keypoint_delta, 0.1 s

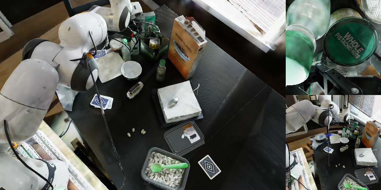R -71 821 822, 13 95 28, -91 0 42, 80. Camera 901, -1 90 44, 100 1 0

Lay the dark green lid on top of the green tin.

R500500499464500515536500481
